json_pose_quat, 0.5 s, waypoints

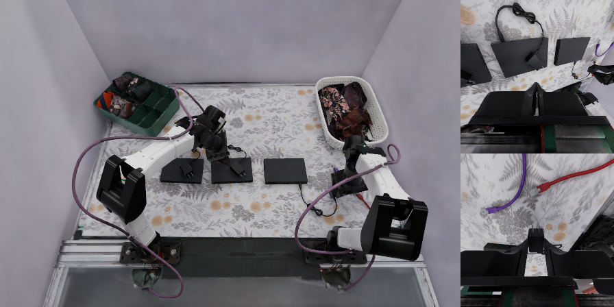R 197 -341 61, 3 -23 -97, -98 -17 1, 32. L 281 45 127, 23 -40 -88, 0 -91 42, 0. Camera -188 19 950, 52 2 -85, 0 -100 -2
{"right": {"position": [0.197, -0.341, 0.061], "rotation": [0.079, 0.761, -0.638, 0.088], "gripper": 0.032}, "left": {"position": [0.281, 0.045, 0.127], "rotation": [0.211, 0.970, 0.026, 0.114], "gripper": 0.000}}

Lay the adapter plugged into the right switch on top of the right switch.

{"right": {"position": [0.241, -0.262, 0.074], "rotation": [0.031, 0.920, -0.383, 0.077], "gripper": 0.000}, "left": {"rotation": [0.211, 0.971, 0.026, 0.114]}}
